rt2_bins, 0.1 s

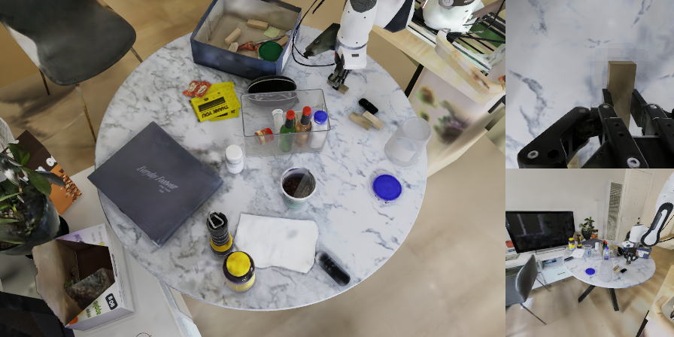R 413 -80 33, 0 0 -100, -99 -11 0, 24. Camera 1200 360 1094, -30 -33 -89, -74 67 0

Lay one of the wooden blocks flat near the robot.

0 128 128 126 128 128 128 254
